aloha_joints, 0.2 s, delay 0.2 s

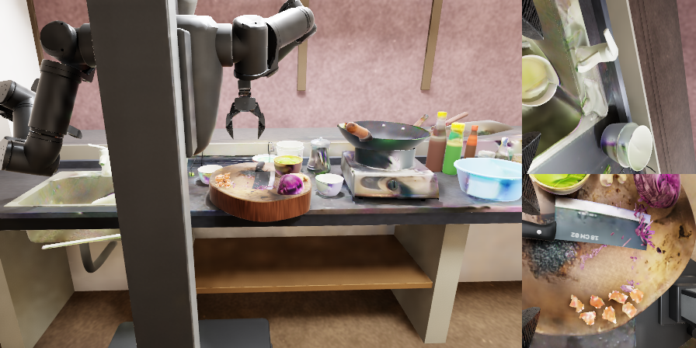R joints 63 -143 -43 -88 -6 -53 60, 372 -209 211, -25 0 -97, 0 100 0, 92. L joints 13 15 45 -133 -17 55 -80, 374 443 231, 76 -30 -58, -37 -93 -1, 92. Camera -950 -219 518, 95 -3 -32, -4 -100 0
[0.229, 0.261, 0.794, -2.318, -0.301, 0.959, -1.388, 1.00, 1.098, -2.490, -0.757, -1.536, -0.104, -0.919, 1.050, 1.00]

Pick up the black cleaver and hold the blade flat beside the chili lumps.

[0.229, 0.261, 0.794, -2.318, -0.301, 0.959, -1.388, 1.00, 1.201, -2.530, -0.782, -1.361, -0.023, -1.069, 0.996, 0.51]
